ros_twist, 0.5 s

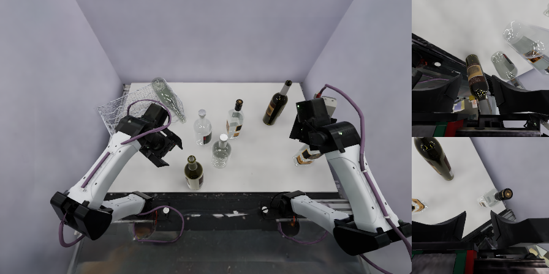R 226 -341 271, 58 -49 -65, -47 -85 22, 64. L 186 174 192, 20 -15 -97, 73 -63 25, 80. Camera -112 44 853, 50 -1 -87, -1 -100 0

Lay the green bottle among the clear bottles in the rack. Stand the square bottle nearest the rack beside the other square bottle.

right_twist: {linear: {x: 0.038, y: 0.074, z: -0.002}, angular: {x: 0.08, y: 0.10, z: 0.69}}
right_gripper: {position: 0.064}
left_twist: {linear: {x: -0.057, y: -0.037, z: 0.048}, angular: {x: -0.24, y: 0.48, z: 0.41}}
left_gripper: {position: 0.080}
